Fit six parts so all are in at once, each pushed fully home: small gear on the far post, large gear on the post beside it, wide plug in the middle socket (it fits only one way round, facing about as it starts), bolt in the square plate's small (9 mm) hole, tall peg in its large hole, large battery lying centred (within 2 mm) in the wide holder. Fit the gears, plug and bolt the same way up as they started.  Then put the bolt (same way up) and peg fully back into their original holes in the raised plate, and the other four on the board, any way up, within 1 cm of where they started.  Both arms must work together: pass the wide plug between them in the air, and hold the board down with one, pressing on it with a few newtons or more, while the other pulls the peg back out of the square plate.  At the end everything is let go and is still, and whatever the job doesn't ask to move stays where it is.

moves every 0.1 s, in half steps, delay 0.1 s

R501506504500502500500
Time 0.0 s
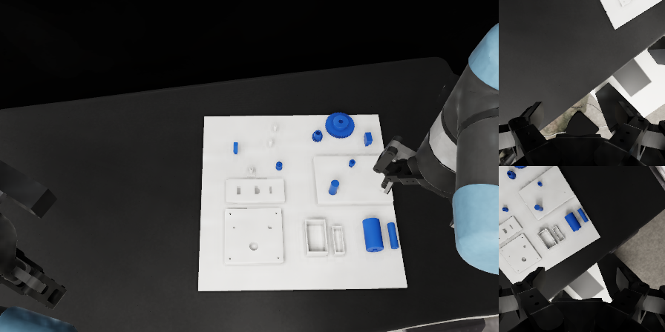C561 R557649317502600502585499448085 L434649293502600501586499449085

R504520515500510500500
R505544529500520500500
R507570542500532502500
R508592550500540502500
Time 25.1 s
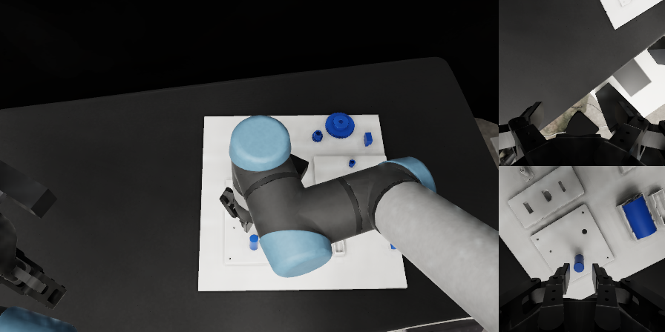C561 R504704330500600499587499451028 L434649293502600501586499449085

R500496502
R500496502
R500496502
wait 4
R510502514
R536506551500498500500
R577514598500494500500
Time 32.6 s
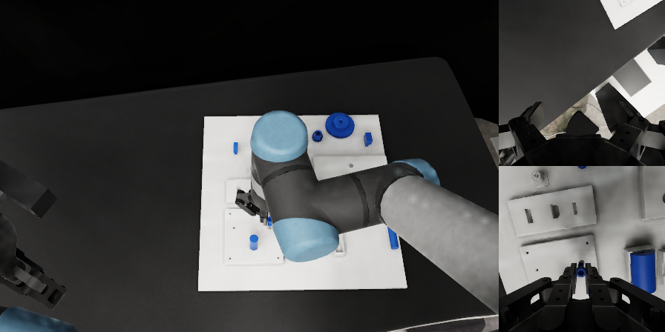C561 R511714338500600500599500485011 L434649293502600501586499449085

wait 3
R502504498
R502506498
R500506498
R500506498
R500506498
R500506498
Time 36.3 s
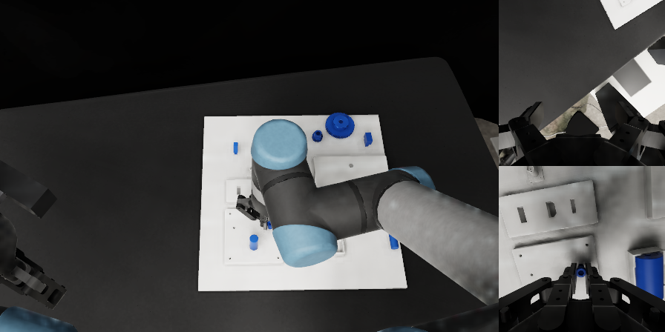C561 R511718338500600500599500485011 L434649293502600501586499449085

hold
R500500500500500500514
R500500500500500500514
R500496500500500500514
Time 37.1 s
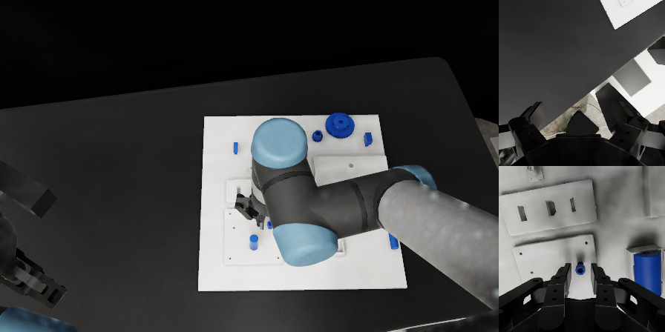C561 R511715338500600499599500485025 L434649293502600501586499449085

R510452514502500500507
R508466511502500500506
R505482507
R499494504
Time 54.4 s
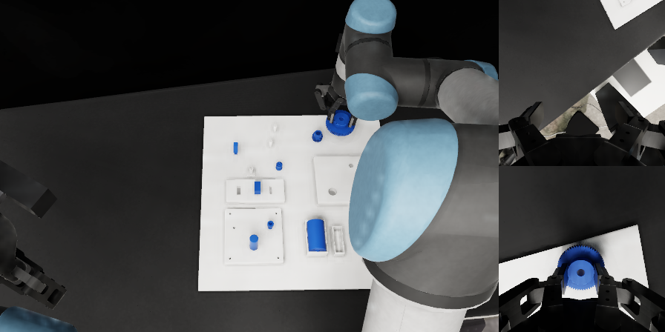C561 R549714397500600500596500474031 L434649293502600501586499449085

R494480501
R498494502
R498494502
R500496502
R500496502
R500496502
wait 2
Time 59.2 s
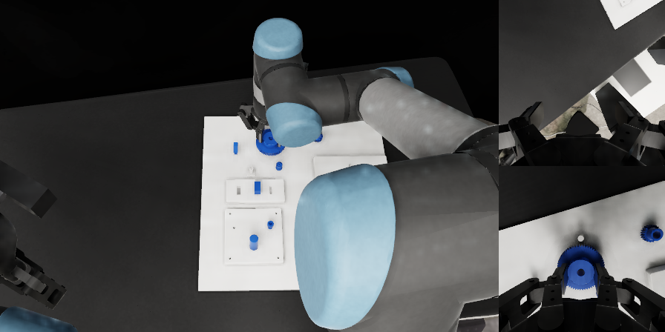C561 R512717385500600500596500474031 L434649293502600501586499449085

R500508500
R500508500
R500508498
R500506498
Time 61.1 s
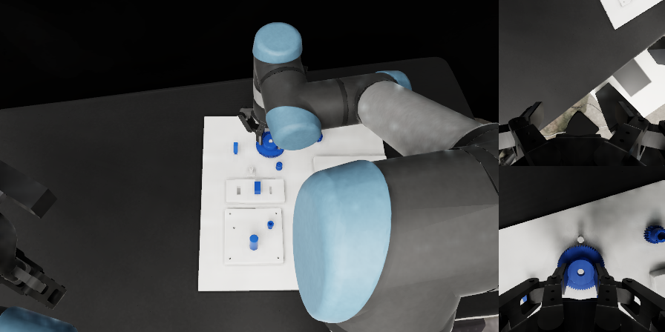C561 R512720385500600500596500474031 L434649293502600501586499449085

R500496500500500500514
R500492500500500500509
R500480500
R500468502
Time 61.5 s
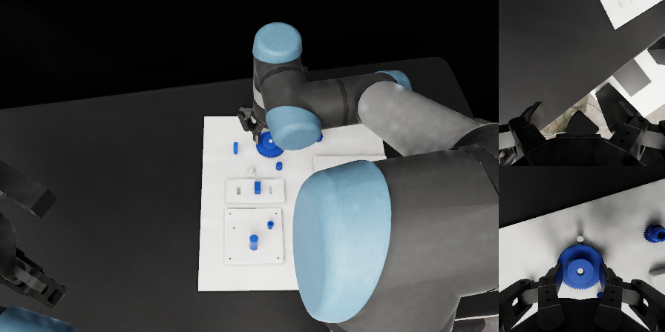C561 R512719385500600500596499474045 L434649293502600501586499449085

R507454505502500500489
R515448507502500500489
R513460506502500500489
R505478505
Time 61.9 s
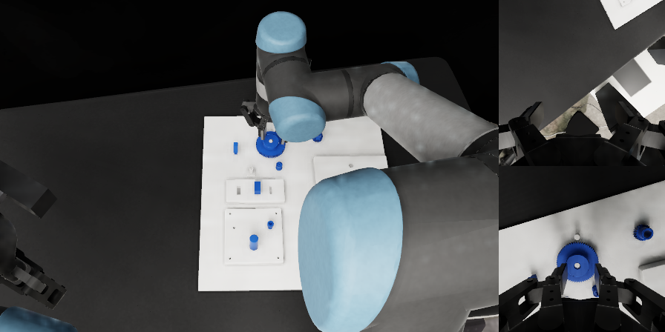C561 R514713385500600499596499474034 L434649293502600501586499449085

R499490504
R499490504
R499492504
R500496502
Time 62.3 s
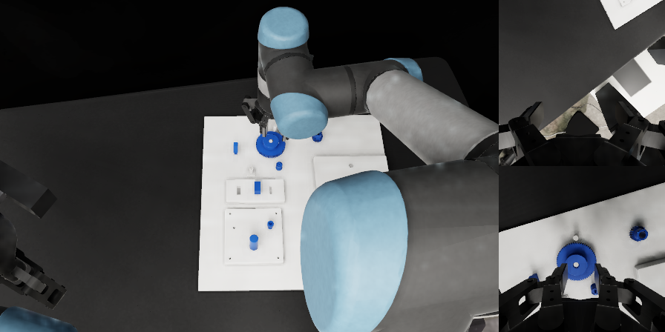C561 R514712385500600500596500474034 L434649293502600501586499449085

hold
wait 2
R549508512
R639522531
R673528534
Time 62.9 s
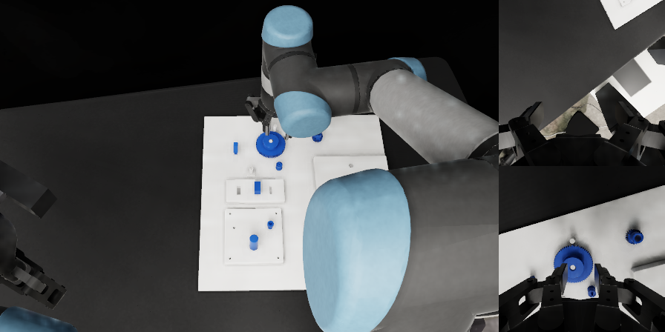C561 R523713388500600500596500474034 L434649293502600501586499449085

R612518518
R532510501
R501506496
R498506498
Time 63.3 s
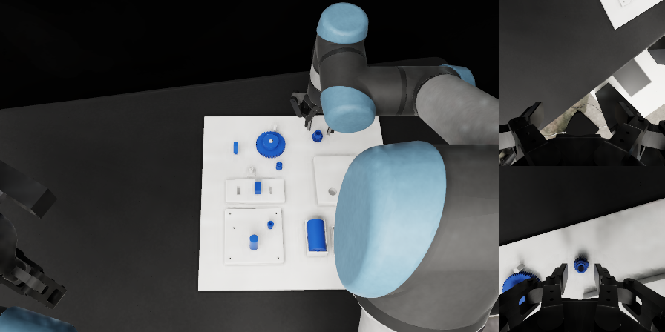C561 R537715390500600501596500474034 L434649293502600501586499449085

R498504498
R498504498
R500504498
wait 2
R500508498
R500514498
R500518498
R500518500
R500516500
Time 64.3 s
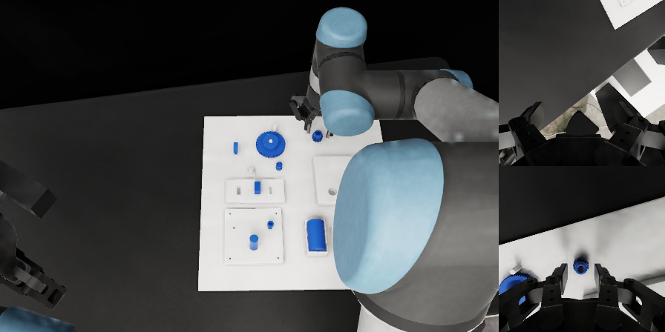C561 R537717390500600500596500474034 L434649293502600501586499449085

R500514500
R500510498
R500508498
R500504500
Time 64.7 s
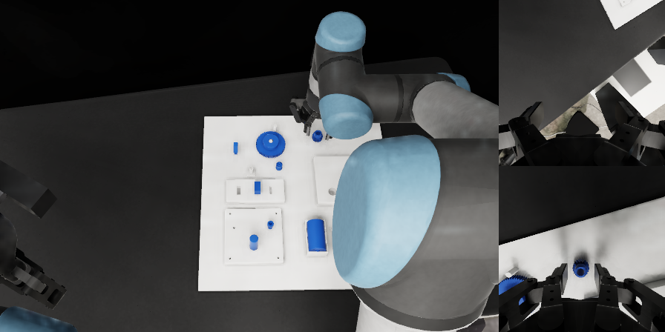C561 R537719390500600500596500474034 L434649293502600501586499449085

hold
hold
hold
R500498500498500500466
R500496500498500500466
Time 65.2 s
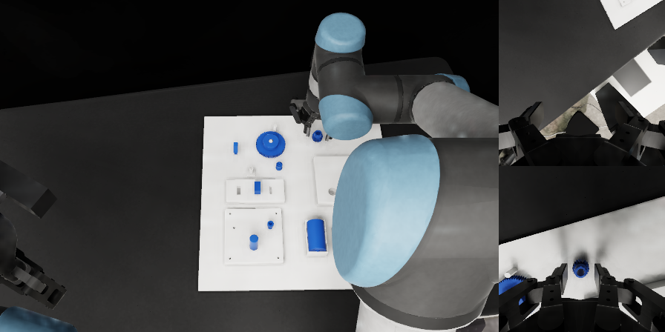C561 R537719390500600500596500474032 L434649293502600501586499449085

R500496500500500500467
R500496500500500500482
R500496500500500500486
R500496500500500500486
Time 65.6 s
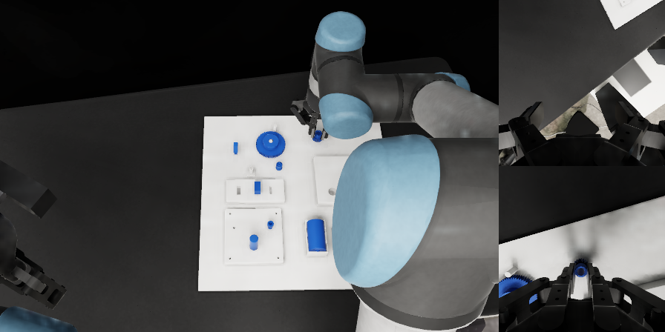C561 R537719390500600499596499474014 L434649293502600501586499449085

R500492502502500500486
R500488502
R500484500
R500482500
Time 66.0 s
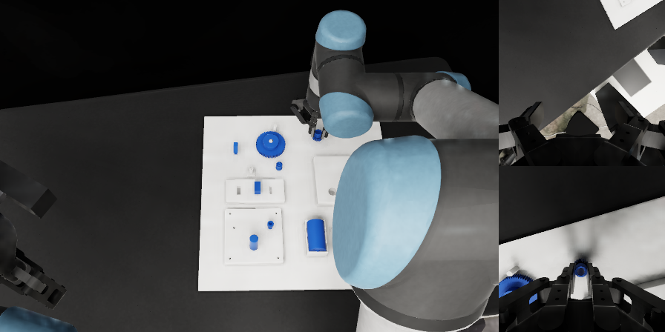C561 R537718390500600500596500474014 L434649293502600501586499449085

R493468503
R485456506
R487464504
R493480503
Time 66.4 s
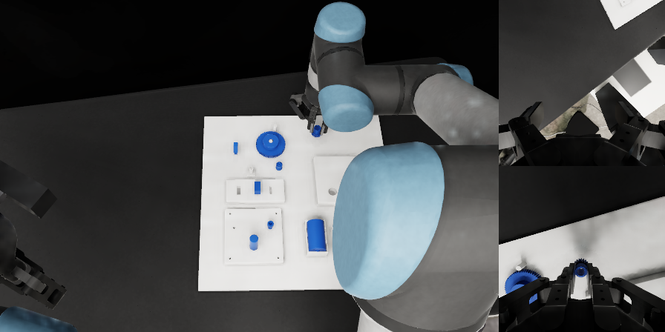C561 R536713390500600500596500474014 L434649293502600501586499449085

R500492502
R500492502
R500494502
R500494502
R500496502
R500496502
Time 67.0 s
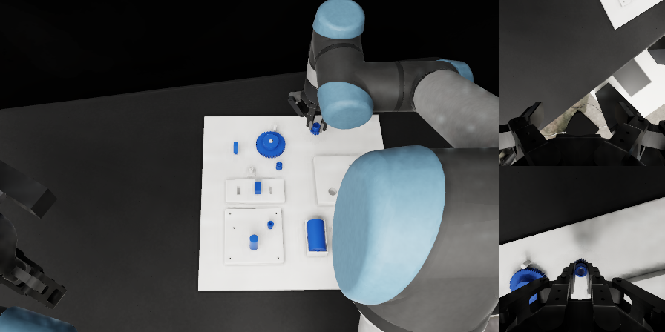C561 R536712390500600500596500474014 L434649293502600501586499449085

hold
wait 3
R458500511
R378504529
R345508531
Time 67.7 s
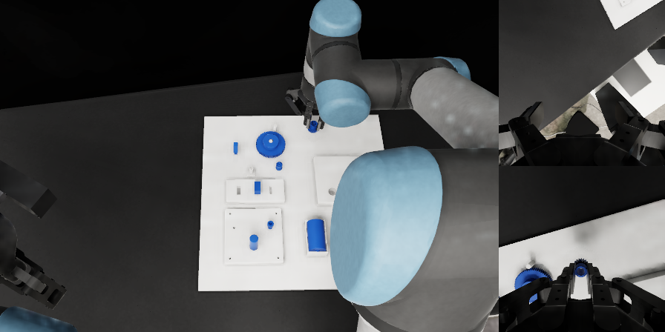C561 R528711393500600501596500474014 L434649293502600501586499449085

R398510516
R469508501
R500508498
R500506498
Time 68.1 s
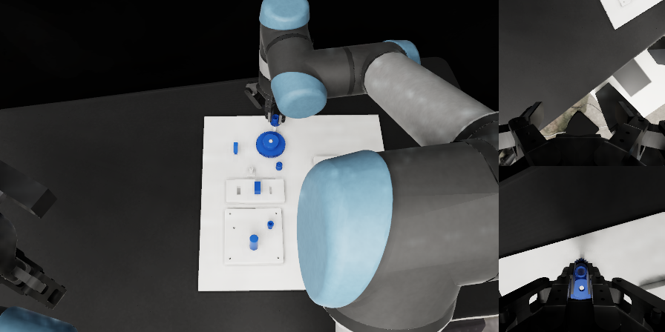C561 R515712395500600500596500474014 L434649293502600501586499449085

R500506498
R500506498
R500504498
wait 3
R500504500
R500506500
R500506498
R500506498
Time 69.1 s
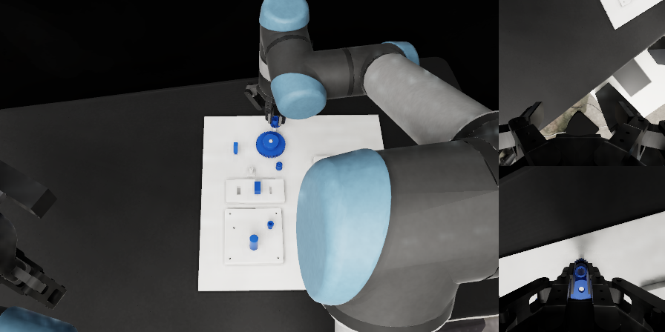C561 R515713395500600500596500474014 L434649293502600501586499449085

R500504500
R500504502
R500504502
R500504502
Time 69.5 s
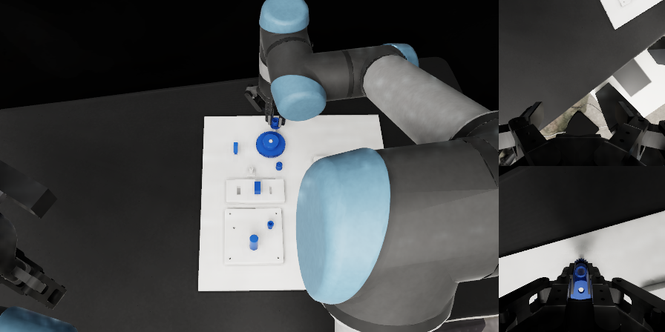C561 R515714395500600500596500474014 L434649293502600501586499449085

hold
R500502500
R500504500
R500504500
R500504500
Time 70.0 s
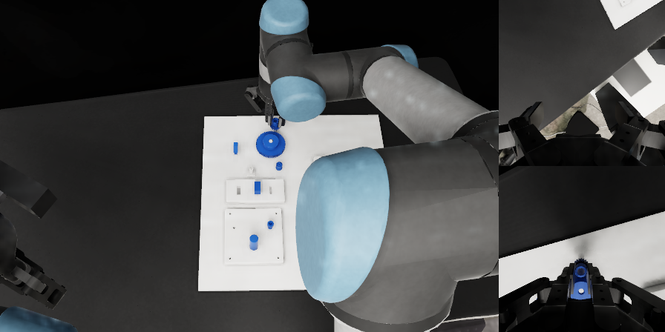C561 R515715395500600500596500474014 L434649293502600501586499449085

hold
R500504500
hold
R500506500
R500506500
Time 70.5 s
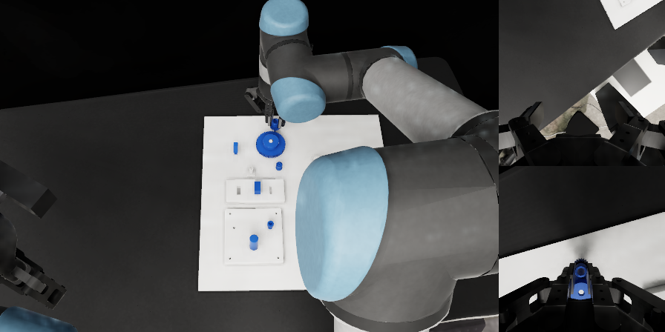C561 R515715395500600500596500474014 L434649293502600501586499449085

R500506500
R500506500
R500506500
R500506500
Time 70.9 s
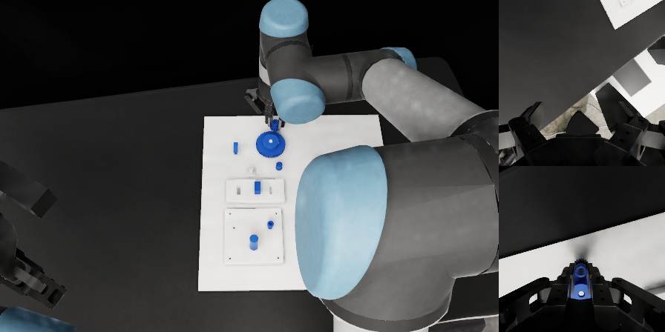C561 R515716395500600500596500474014 L434649293502600501586499449085

hold
R500504500
hold
R500504500
R500504500
R500506500
R500506500
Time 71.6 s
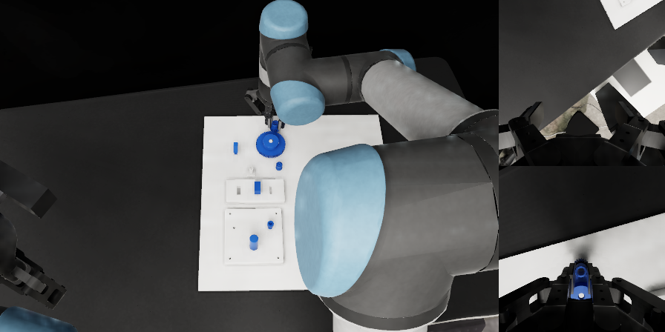C561 R515717395500600500596500474014 L434649293502600501586499449085

R500506498
R500506498
R500506500
R500506500
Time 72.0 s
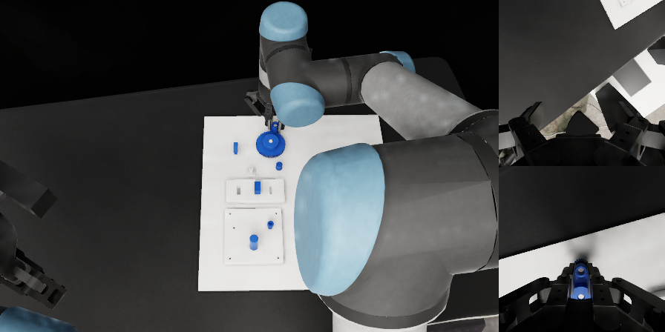C561 R515718395500600500596500474014 L434649293502600501586499449085

hold
R500502500
R500502502
hold
R500502500
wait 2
R500498500
hold
R500498498500500500514
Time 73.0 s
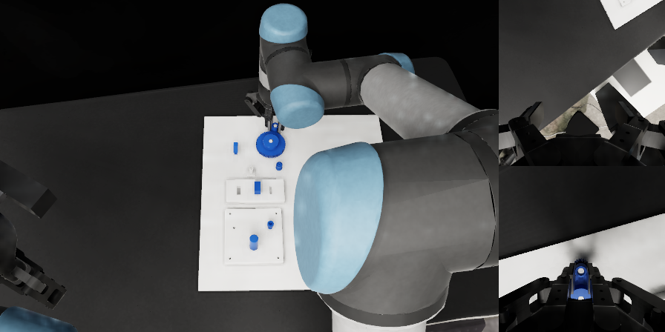C561 R515719395500600500596500474014 L434649293502600501586499449085

R500498500500500500514
R500494500500500500514
R500490500500500500507
R500480500
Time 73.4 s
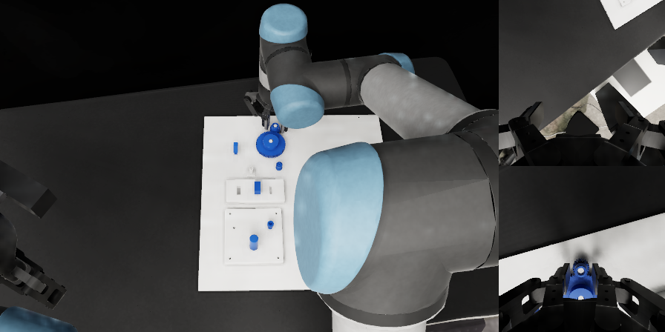C561 R515719394500600500596500474028 L434649293502600501586499449085

R500470502
R499456496
R498448488
R498460489
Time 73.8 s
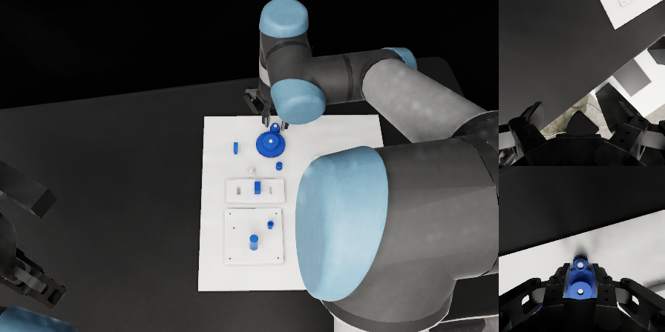C561 R515713393500600500596500474028 L434649293502600501586499449085

R499478496
R500492502
R500492502
R500494502
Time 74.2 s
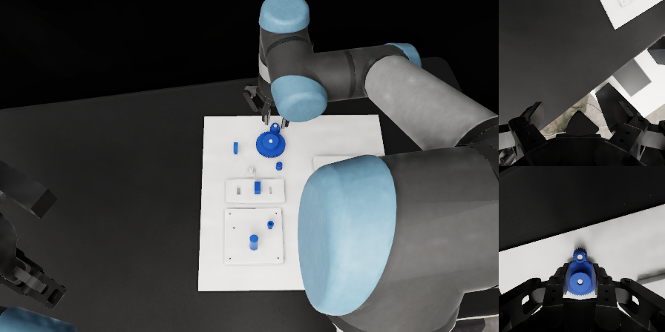C561 R515711393500600500596500474028 L434649293502600501586499449085

R500496502
hold
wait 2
R498498486
R492498448500496500500
